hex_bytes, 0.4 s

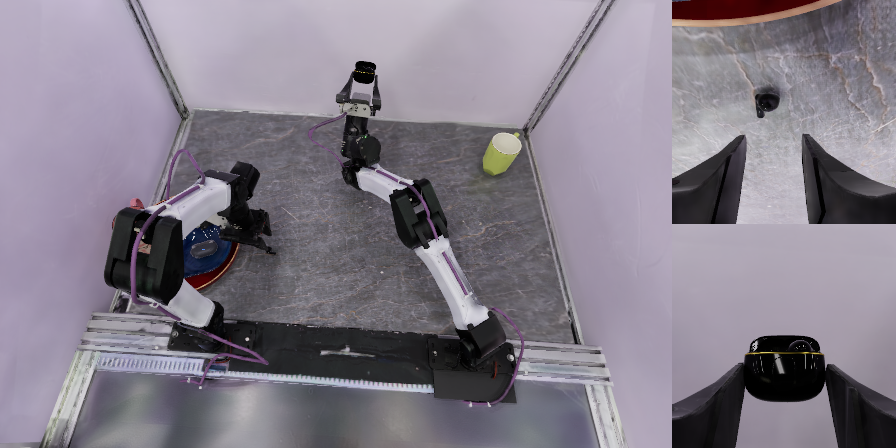R 75 640 797, 13 -68 72, 98 0 -18, 54. L -182 867 451, 3 100 3, 17 -3 99, 35. Camera 919, 1 87 50, 100 -1 0

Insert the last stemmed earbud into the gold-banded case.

800800800800800800D867EC7FC7F7800800800918
